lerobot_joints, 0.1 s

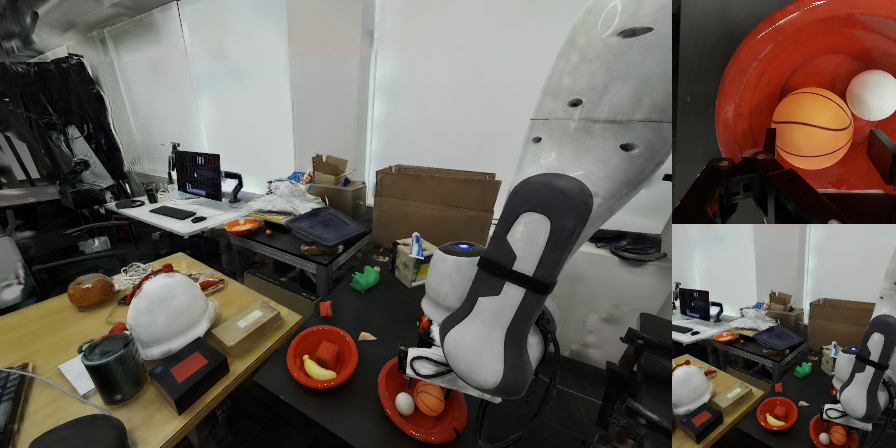R joints 28 50 -4 -128 30 178 54, 452 148 50, 1 -1 -100, 86 51 0, 69. Camera 322 527 563, 70 -61 -36, -66 -76 1
{"j1.pos": 27.8, "j2.pos": 49.9, "j3.pos": -3.9, "j4.pos": -128.0, "j5.pos": 29.9, "j6.pos": 178.1, "j7.pos": 53.9, "grip.pos": 78}

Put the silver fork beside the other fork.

{"j1.pos": 27.8, "j2.pos": 49.4, "j3.pos": -4.0, "j4.pos": -128.4, "j5.pos": 29.8, "j6.pos": 177.7, "j7.pos": 53.9, "grip.pos": 79}
